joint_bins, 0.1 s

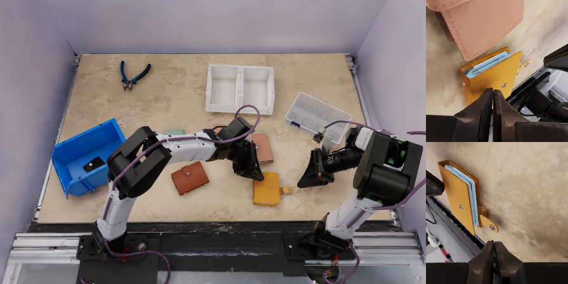R joints -23 100 49 -60 -44 -30, 192 -271 41, 2 73 -68, -1 -68 -73, 0. L joints -52 119 77 -12 25 -60, 214 -140 42, -2 -68 -74, 1 -74 68, 0. Camera -162 10 959, 48 0 -88, 0 -100 0

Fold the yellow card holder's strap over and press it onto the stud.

128 129 127 131 128 129 0 128 129 127 129 129 128 0
